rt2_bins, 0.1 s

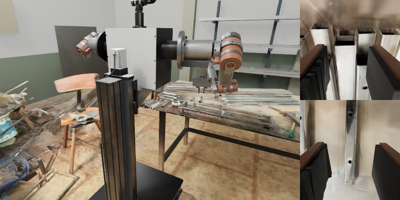R 614 -183 85, 35 5 -94, 15 -99 0, 31. L 375 142 43, -19 4 -98, -24 -97 0, 26. Camera -874 -528 557, 81 46 -35, 49 -87 0

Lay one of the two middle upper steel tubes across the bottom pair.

0 126 127 134 128 129 128 145 128 127 128 127 128 128 255
